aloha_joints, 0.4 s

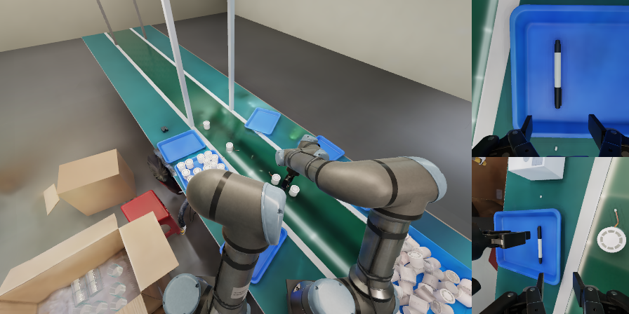R joints -81 -119 -100 -75 112 -50, 499 -187 220, -43 31 -85, 68 -50 -53, 41. L joints -110 -117 -131 -22 90 -254, 370 -46 111, 0 0 -100, -81 58 0, 73. Camera -45 71 1126, 65 1 -76, 3 -100 1
[-1.916, -2.045, -2.282, -0.384, 1.570, -4.435, 0.84, -1.420, -2.081, -1.750, -1.304, 1.951, -0.875, 0.46]

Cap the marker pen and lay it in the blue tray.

[-1.916, -1.959, -2.278, -0.475, 1.570, -4.435, 1.00, -1.420, -2.081, -1.750, -1.304, 1.951, -0.875, 0.46]
